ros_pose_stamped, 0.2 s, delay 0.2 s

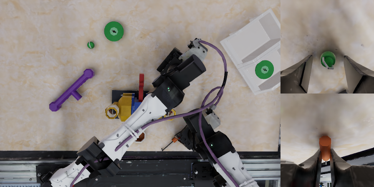R 145 -150 14, -12 12 -98, -74 -68 1, 16. L 405 -120 20, 38 -28 -88, -60 -80 0, 57. Camera 401 23 783, -11 -3 -99, 0 -100 3
right_pose: {position: {x: 0.1448, y: -0.1497, z: 0.0140}, orientation: {x: -0.912, y: 0.400, z: 0.081, w: 0.031}}
right_gripper: {position: 0.0156}
left_pose: {position: {x: 0.4054, y: -0.1200, z: 0.0201}, orientation: {x: 0.920, y: -0.307, z: 0.232, w: 0.077}}
left_gripper: {position: 0.0573}

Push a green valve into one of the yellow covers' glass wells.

right_gripper: {position: 0.0000}
left_pose: {position: {x: 0.4063, y: -0.1207, z: 0.0202}, orientation: {x: 0.919, y: -0.307, z: 0.234, w: 0.077}}
left_gripper: {position: 0.0540}
